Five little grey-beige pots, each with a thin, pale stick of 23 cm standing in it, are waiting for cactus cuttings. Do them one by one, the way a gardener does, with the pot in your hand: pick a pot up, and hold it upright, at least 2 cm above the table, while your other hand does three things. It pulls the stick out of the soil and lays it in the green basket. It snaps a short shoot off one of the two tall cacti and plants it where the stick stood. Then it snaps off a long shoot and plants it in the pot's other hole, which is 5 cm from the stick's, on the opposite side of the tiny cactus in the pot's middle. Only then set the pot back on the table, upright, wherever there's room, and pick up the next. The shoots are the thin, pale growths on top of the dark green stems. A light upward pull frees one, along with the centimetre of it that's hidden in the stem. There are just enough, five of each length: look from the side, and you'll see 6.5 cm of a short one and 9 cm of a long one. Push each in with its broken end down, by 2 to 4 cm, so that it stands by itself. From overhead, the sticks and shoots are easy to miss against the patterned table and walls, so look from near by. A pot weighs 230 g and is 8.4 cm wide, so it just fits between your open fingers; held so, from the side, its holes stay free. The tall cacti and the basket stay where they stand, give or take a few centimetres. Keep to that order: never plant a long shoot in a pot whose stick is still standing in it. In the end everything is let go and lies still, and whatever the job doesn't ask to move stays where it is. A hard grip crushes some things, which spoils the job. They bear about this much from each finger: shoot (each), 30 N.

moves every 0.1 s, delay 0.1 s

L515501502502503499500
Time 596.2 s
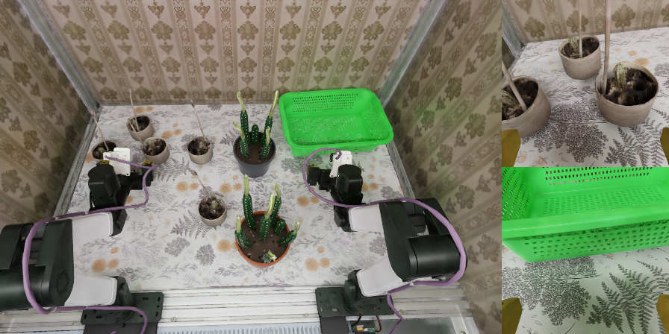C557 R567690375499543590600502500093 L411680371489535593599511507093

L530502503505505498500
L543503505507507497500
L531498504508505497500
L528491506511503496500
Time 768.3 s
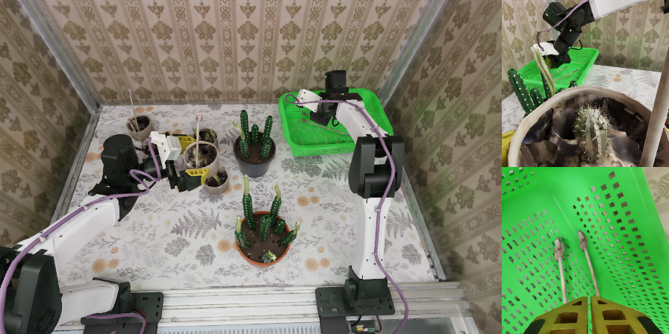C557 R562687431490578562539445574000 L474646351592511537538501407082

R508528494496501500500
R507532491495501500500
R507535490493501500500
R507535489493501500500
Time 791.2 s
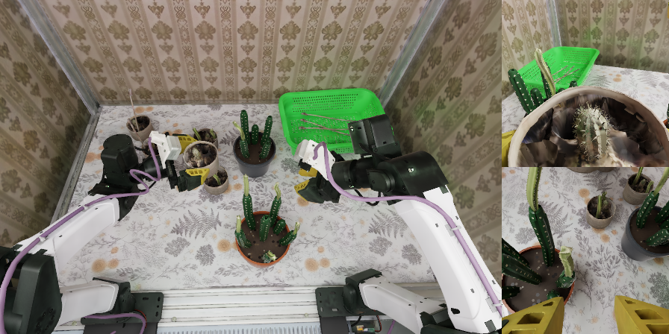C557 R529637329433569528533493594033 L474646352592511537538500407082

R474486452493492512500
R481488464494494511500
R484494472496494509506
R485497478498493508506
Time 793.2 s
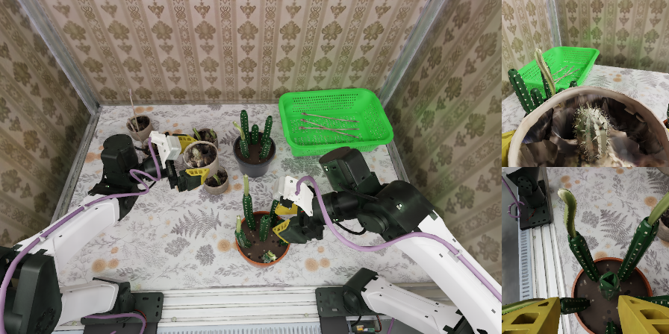C557 R516640307423564505515512598039 L474646352592511537538500407082

R497496500502498502500
R499499500
R500500500
hold
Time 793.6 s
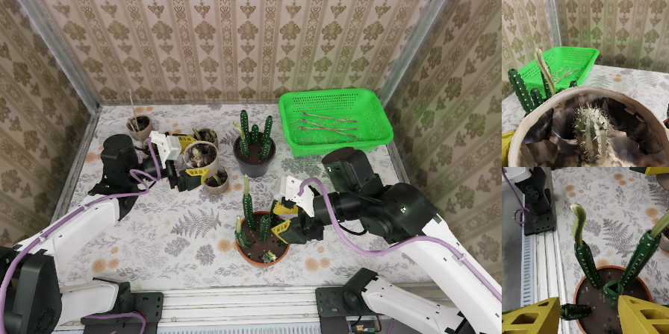C557 R515639306421561504513510599039 L474646352592511537538500407082

hold
R494497504502506500500
R487493508504511500500
R482490513506518500500
R482488521507524501500
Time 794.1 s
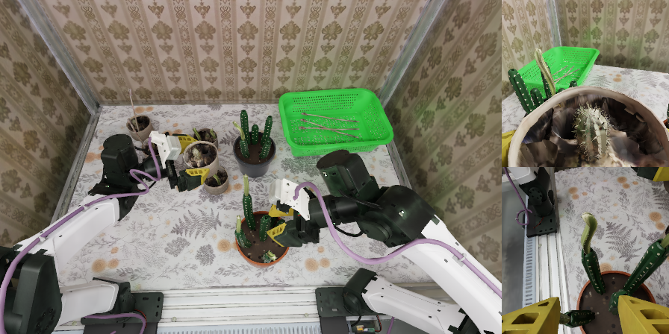C557 R513638305421561504512509599039 L474646352592511537538500407082

R479487522509528500500
R478486521510529500500
R480487521509526499500
R484488523507520501500
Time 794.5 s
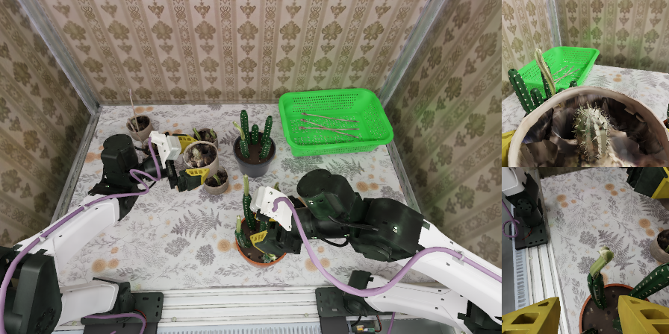C557 R504636301423561517523502597039 L474646352592511537538500407082

R487487523506514503500
R487489518505508504500
R489487513504505505500
R489491512503504503500
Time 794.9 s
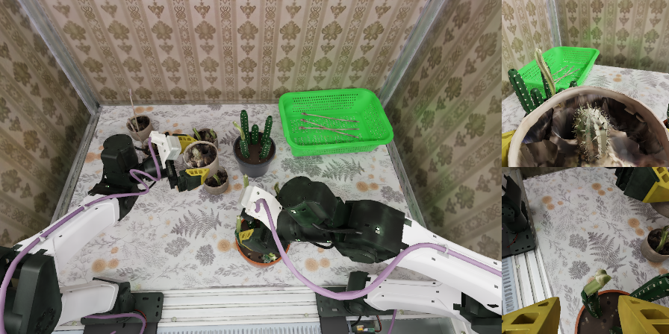C557 R499637304425562524530499595039 L474646352592511537538500407082

R490494512503504502500
R490496512503504501500
R491495511503504502500
R491496511503504502500
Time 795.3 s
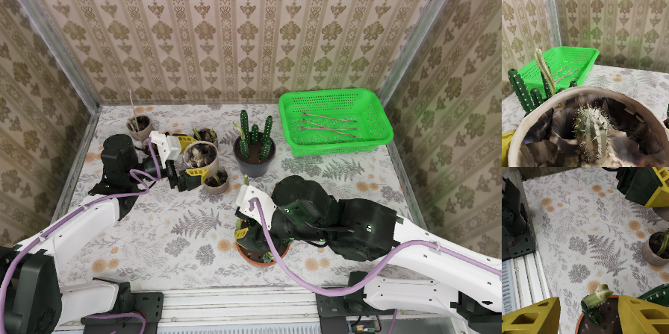C557 R497638305425562524530499595039 L474646352592511537538500407082

R493495510503504502495
R495495510502504501495
R497496509502504501490
R497495509502504501490
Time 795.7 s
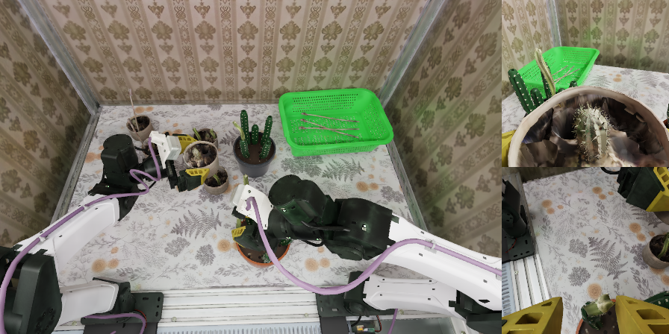C557 R496638305425562524529499596035 L474646352592511537538500407082

R498495509502505501490
R498495509502505501490
R498495508502504501490
R499494507502504501490
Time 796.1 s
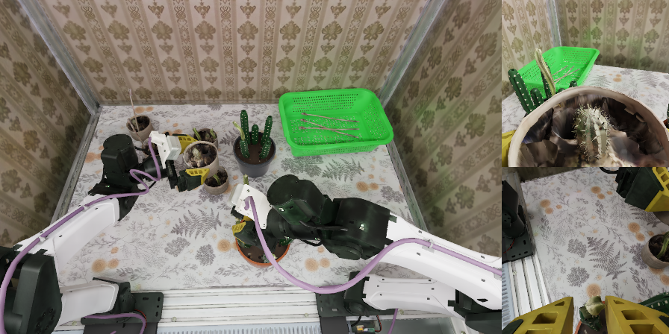C557 R495639306426562525530498595018 L474646352592511537538500407082

R499493505502503501492
R499493503501502502495
R500493503
R500494503
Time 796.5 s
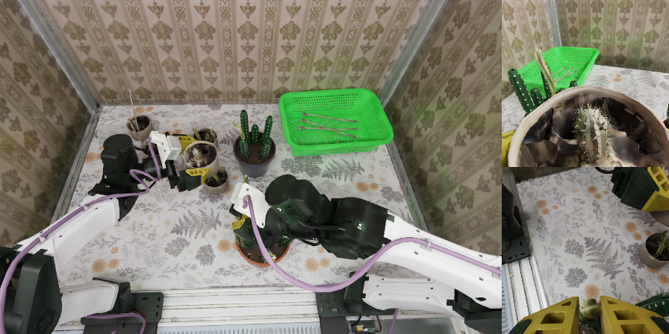C557 R495639307426562526532498595012 L474646352592511537538500407082

R500494503502501502505
R500494503
R500494502
R500494502
R500497501
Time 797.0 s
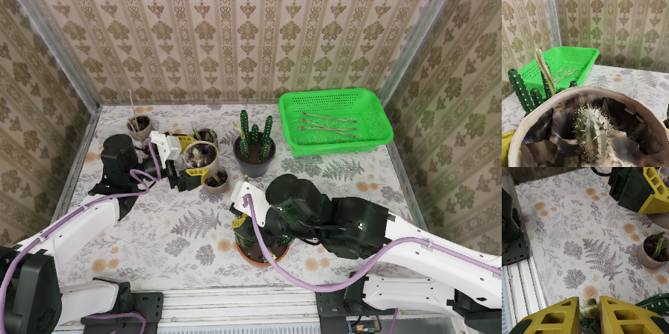C557 R495638307426562527533498594012 L474646352592511537538500407082

hold
hold
hold
hold
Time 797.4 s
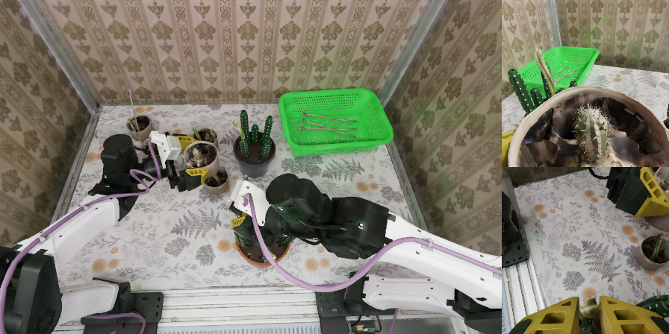C557 R495637308426561528534497594012 L474646352592511537538500407082

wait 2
R500496498
R500493498
R500487499
R501483499
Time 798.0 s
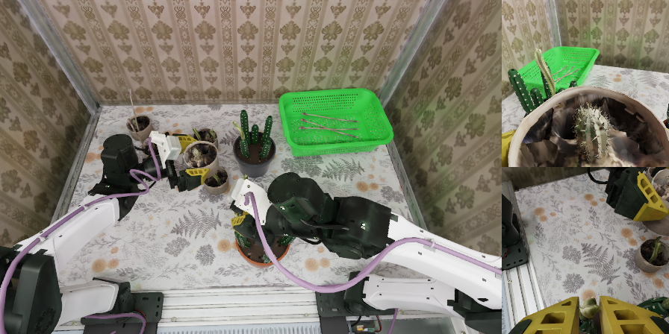C557 R494635308424559529534497594012 L474646352592511537538500407082

R502488498498499496500
R503496497496499492500
R501501501495499489500
R500501506495499488500
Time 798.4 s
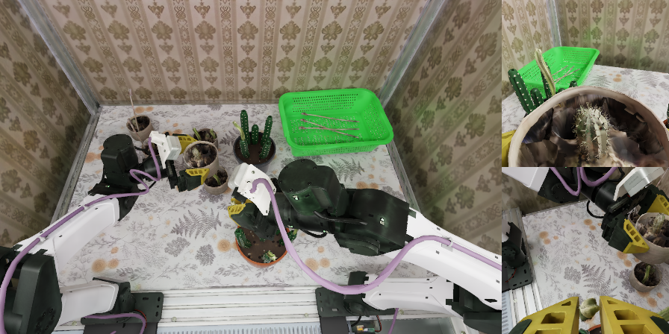C557 R493621308419551531534497594012 L474646352592511537538500407082

R494506517495498489500
R490512526496497490500
R486519528495496491500
R481519527495493492500
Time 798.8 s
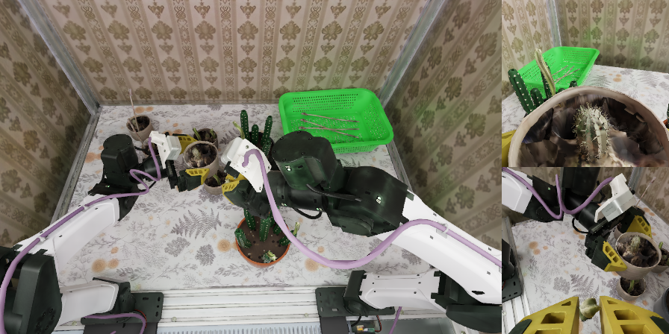C557 R490614317421550536538494592012 L474646352592511537538500407082

R479514526495492495500
R478509527496492497500
R476509527496493497500
R474509529497493498500
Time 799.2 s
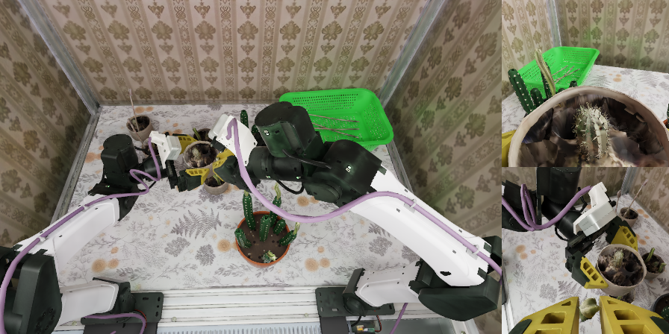C557 R485614329422552536538493592012 L474646352592511537538500407082

R474511530496493498500
R474516529497494498500
R475519524497494498500
R476520519497494499500
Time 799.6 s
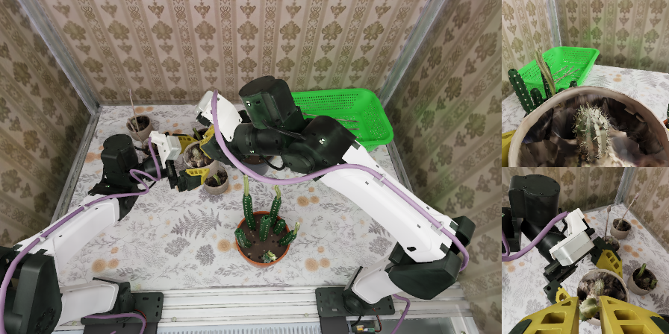C557 R478612340421550536537491592012 L474646352592511537538500407082

R479519516497494499500
R484517511496495499500
R488521505496495498500
R491525501495495498500
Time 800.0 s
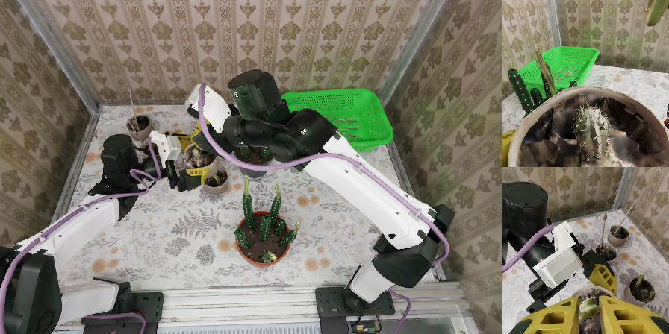C557 R473613346420548537536490593012 L474646352592511537538500407082

R492529500495495497500
R493535499494495496500
R494538498493495495500
R495537498493496496500
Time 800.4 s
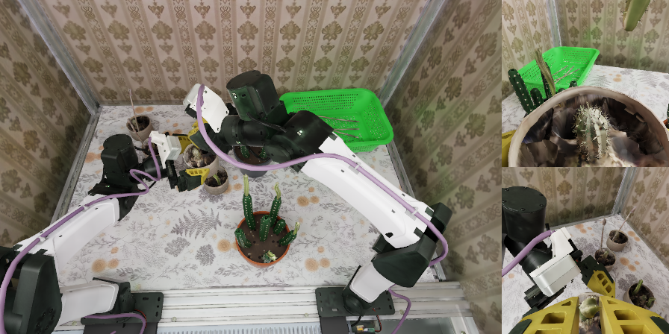C557 R472614347419545537536489593012 L474646352592511537538500407082

R496534497493496496500
R497531496493496496500
R498526495494496497500
R499523495494496497500
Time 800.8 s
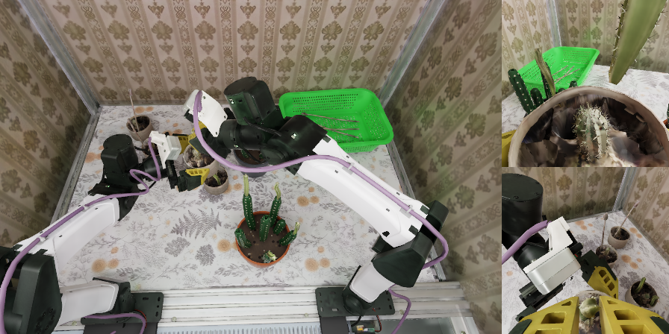C557 R471618347419546537536489593012 L474645352592511537538500407082

R500523494493496496500
R500521494493496496500
R500521494494496496500
R500521494494496496500
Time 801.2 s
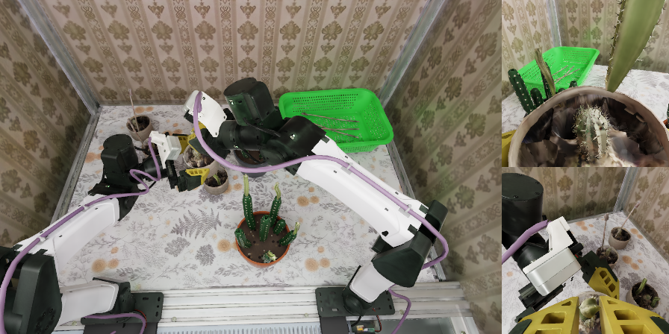C557 R470618347419546536535489593012 L474645352592511537538500407082

R501519495495497496500
R501513497496498497500
R501509498497499497500
R501508499498500498500
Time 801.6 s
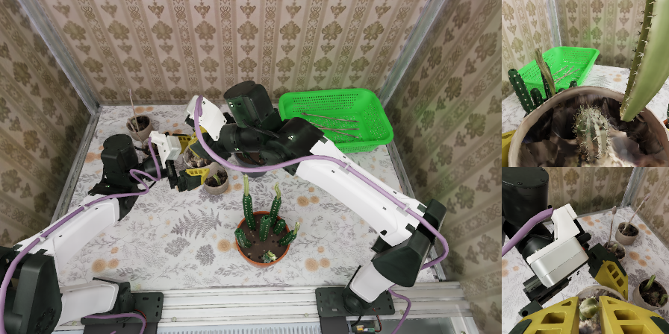C557 R470622346419548532532492594012 L474645352592511537538500407082

R500507500
R500505501
R500503501
hold
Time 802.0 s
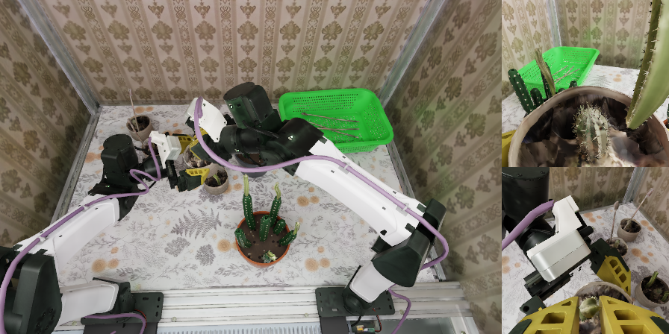C557 R471623346419550531532493595012 L474645352592511537538500407082

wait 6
R498506499499500499500
R496510498498500498500
R495513498498499497500
R495512498498499497500
R496512498498499497500
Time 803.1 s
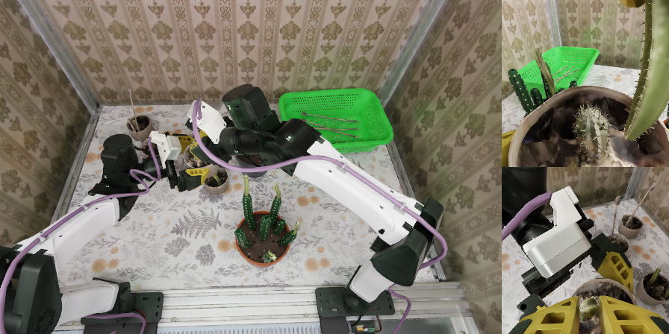C557 R470626346420552530532494595012 L474645352592511537538500407082

R496511497498499498500
R496511497498499498500
R495512497498499498500
R494509497
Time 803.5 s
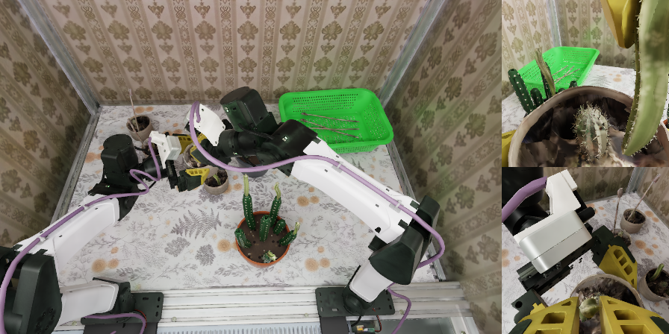C557 R470629346421554529532495595012 L474645352592511537538500407082

R495507497
R495505496
R495504496
R495505496
R495504497
R495504497
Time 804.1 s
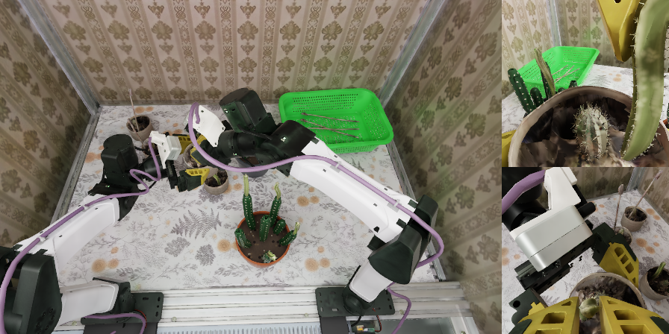C557 R470630346421555529532495595012 L474646351592511537538500407082

R495503497
R496504497
R496503497
R497503498
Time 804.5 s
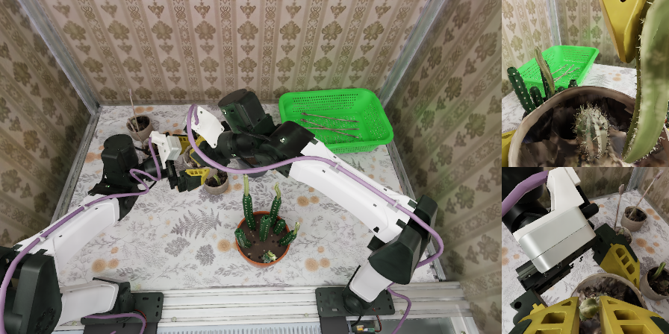C557 R470630346422555529532494595012 L474646351592512537538500407082

R497503498
R498503498
R499502499
R499503499
R499502499
R499502499 L500498499
R499502499 L500498499
R499502499 L500498499
R499502499 L500498499
R499502499
R500502499 L501498499
R500501498 L501498499
L501498499
R500501498 L501498499
L501498499
R500499496 L501498499
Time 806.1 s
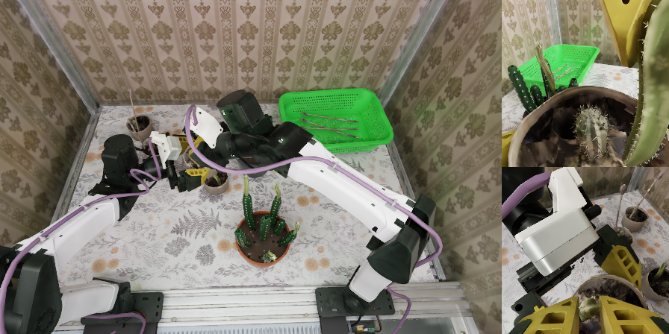C557 R469630346421555529531494595012 L474646352592512538538499408082

R499496494500499500500 L501498499
R498498493 L500498499
R497501493499498499500 L500498499
R497501493 L500498500
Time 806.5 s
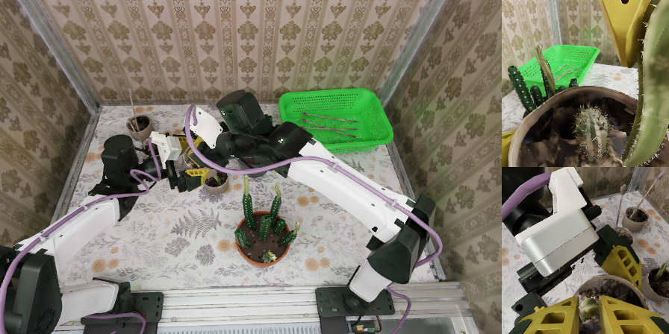C557 R469630346421555529531494595012 L474646352592512538538500408082

R498501494 L500498500
R504495499
R505493499 L499502501
R505492499 L499503501497499500490
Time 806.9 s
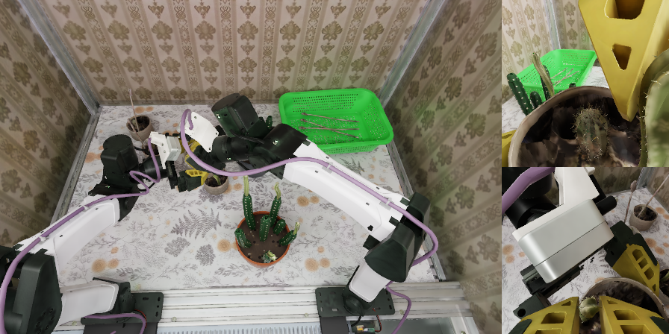C557 R467632344421556526528496596012 L474645351593510537537503407082

R505492499 L499503502
R505492499 L499503501
R505492499 L499503502
R505492499 L499503502
R504492500 L499503502
R504491500 L499503502
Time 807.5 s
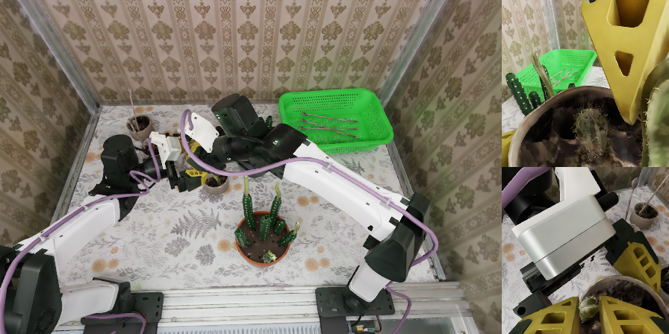C557 R467633344422557525528496596012 L475645351593510536536502407082

R503491500 L498503502
R503491500 L498503502
R503492501502501502500 L499503502
R502492501502501502500 L499502501
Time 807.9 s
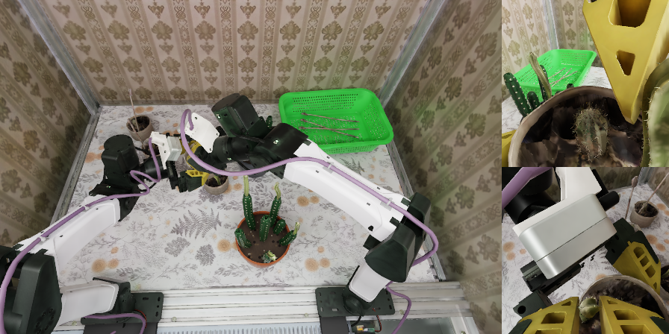C557 R468633344422557526529496596012 L475645351593510536536501407082

R501492501502501502500 L499502501
R499493501502500502500 L499502501
R498494502502500503500 L499502501
R498495502502500502500 L499502501
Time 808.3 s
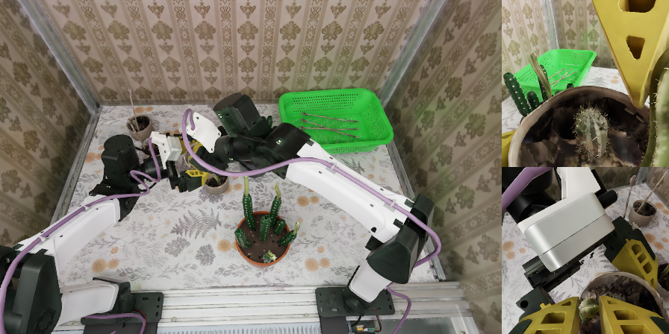C557 R469632343423558526529496596012 L475645351593510536536501407082

R498496503502500502500 L500502501
R497496503 L500502500
R497497503
R497497503
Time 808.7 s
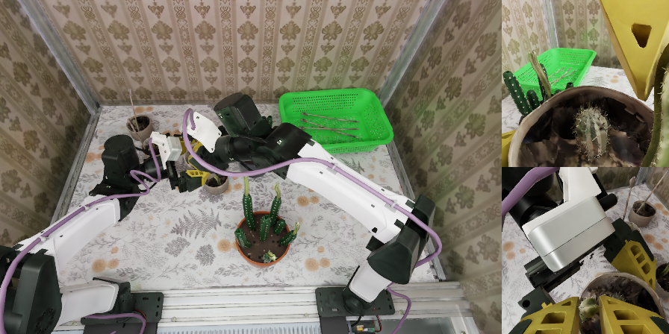C557 R469632343422557526529496596012 L475645351593510536536500407082

R497497503
R497497502
R498498502
R499500502
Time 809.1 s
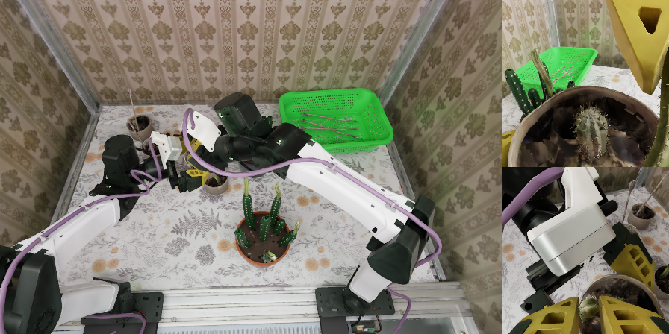C557 R468631343422556527529495596012 L475646351592511537537500407082

hold
R501502501
R501503501
R501503501
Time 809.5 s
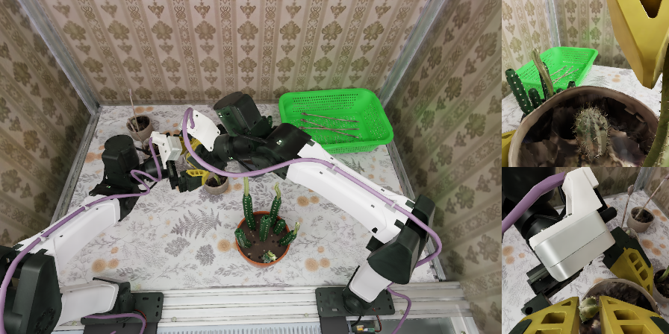C557 R468630344421555527529495596012 L475646351592511537537500407082

R501507502
R502510504498501498500
R502511504498501498500
R502514504498501497500
R501517503497501497500
R501520503496501496500
R501522504496501496500
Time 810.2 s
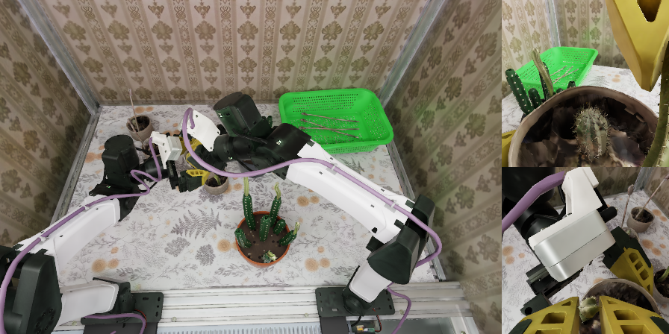C557 R468631344421555527529495596012 L475646351592511537537500407082

R500520504496501496500
R500520503497501496500
R500519503497501496500
R500519504497501496500
R501519504496501496500
R501519504496501496500
R500518503497501496500
R500517503497500496500
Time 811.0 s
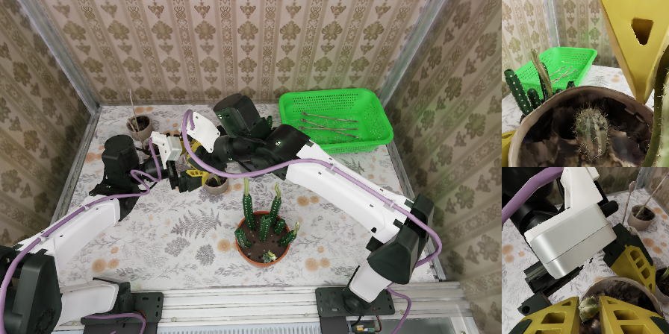C557 R468632344421556527529495596012 L475646351593511536537500407082

R500516503497500497500
R501513502497500497500
R501506501
R501498500
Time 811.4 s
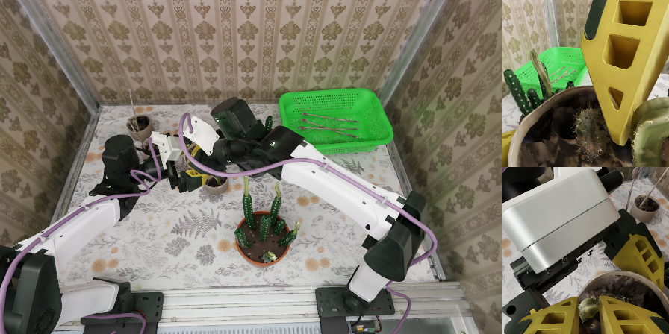C557 R468637344423559526529497596012 L475646351593511536537500407082

R502497499
R501496499
R501497499
R501496499
R501496500
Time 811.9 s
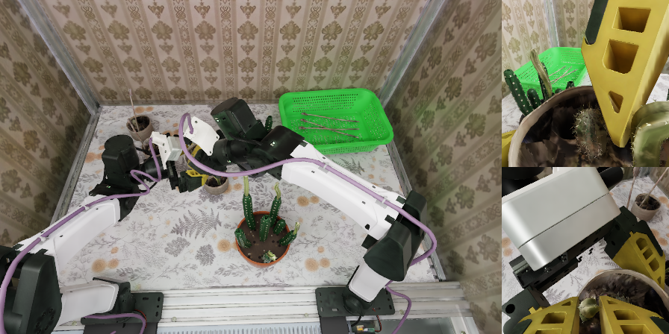C557 R468637344424559525529497596012 L475646351593511536537500407082

R501496500
R500495500
R500495500
R500495500
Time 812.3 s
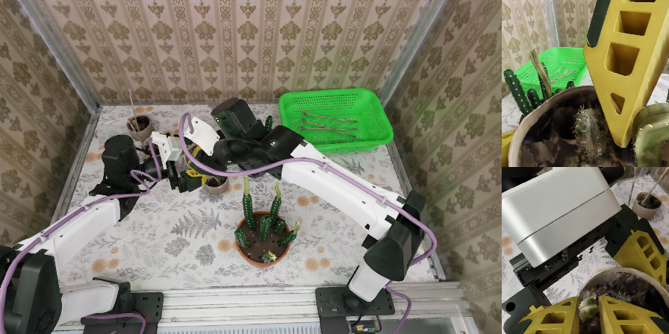C557 R468637344424560525529497596012 L475646351593511536537500407082

R500495501
R499495501
R499496501
R499496501
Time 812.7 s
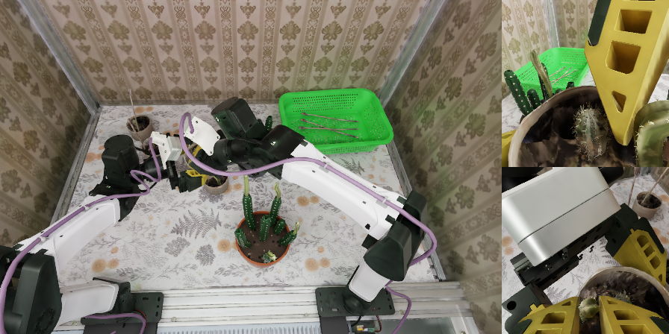C557 R468637344424560524529498596012 L475646351593510536537500407082

R499497501
hold
hold
hold
R500499500501501500514
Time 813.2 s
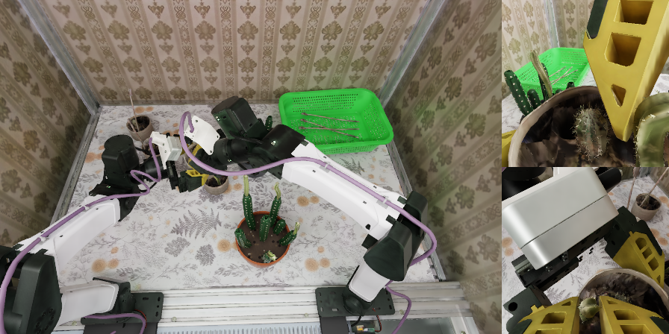C557 R468636344424559525529497596012 L475645351593510536537500407082

R500499500501501500509
hold
hold
hold
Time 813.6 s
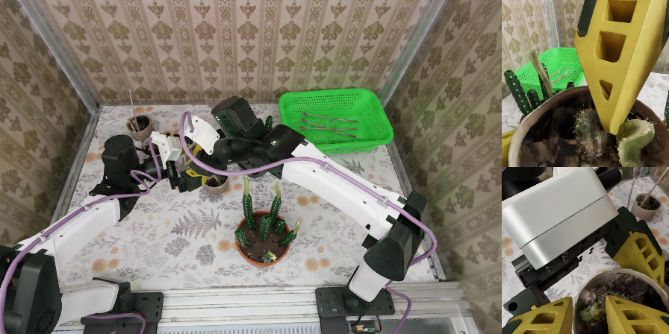C557 R468636344424559525529497596021 L475645351593510536537500407082

hold
hold
R506489498
R513479496
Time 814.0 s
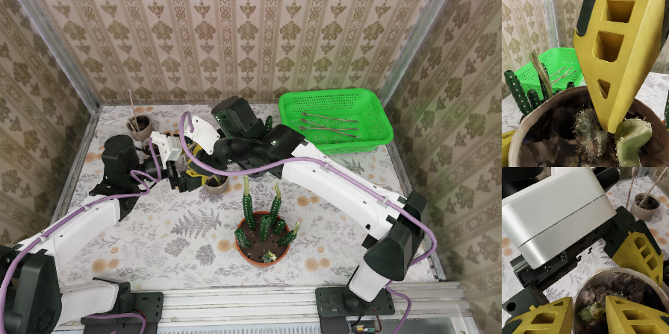C557 R468636344424560525529497596021 L475645351593510536537500407082

R522465492
R530456488
R541463496
R546475503500498499500
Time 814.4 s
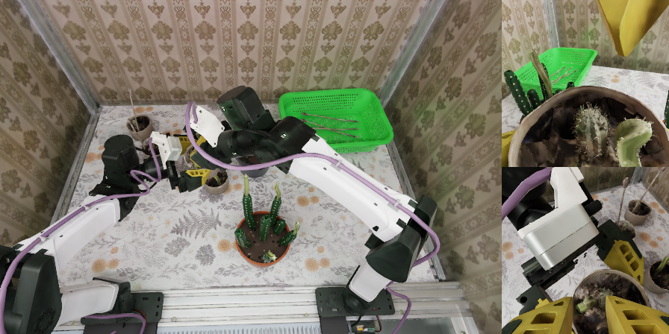C557 R472627345423558528531495595021 L475645351593510536537500407082

R540492504498496498500
R534505507498494497504
R531509507498493498500
R530509508499493499500
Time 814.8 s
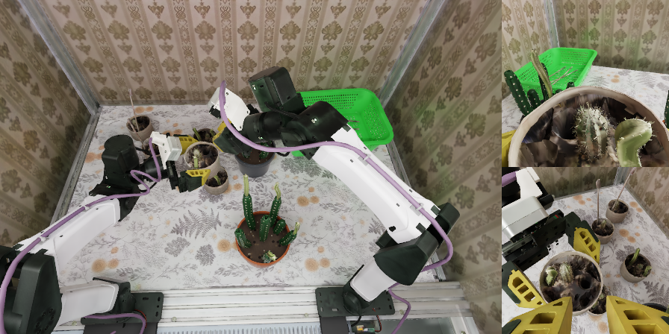C557 R485622352424557532534493594023 L475645351593510536537500407082

R530517508500493499500
R527526506500492499500
R523527505501492500500
R520525509505492501508
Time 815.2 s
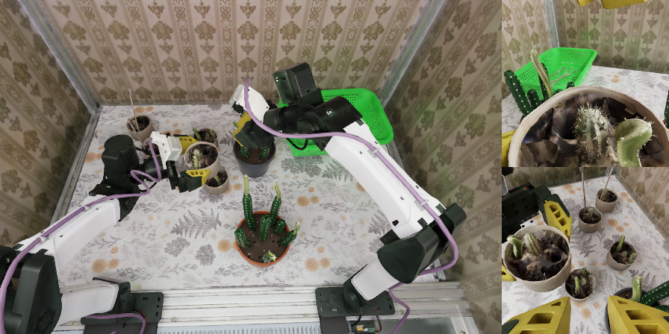C557 R495628359426559532533491594024 L475645351593510536537500407082

R517521510509492503508
R515519509510493503505
R509509504509493504500
R507504503510493504508
